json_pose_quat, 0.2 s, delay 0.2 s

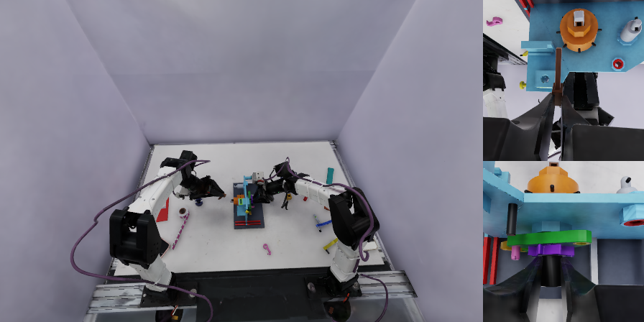R 343 -34 86, -3 87 -49, 100 1 -5, 20. L 323 117 179, -3 -55 -83, 100 -9 2, 9. Camera -55 41 878, 62 -2 -79, -4 -100 0
{"right": {"position": [0.343, -0.034, 0.086], "rotation": [0.372, -0.618, -0.604, -0.340], "gripper": 0.020}, "left": {"position": [0.323, 0.117, 0.179], "rotation": [0.204, 0.707, 0.644, -0.207], "gripper": 0.009}}

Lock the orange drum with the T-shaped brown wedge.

{"right": {"gripper": 0.007}, "left": {"position": [0.346, 0.080, 0.156], "rotation": [0.346, 0.630, 0.608, -0.337], "gripper": 0.000}}
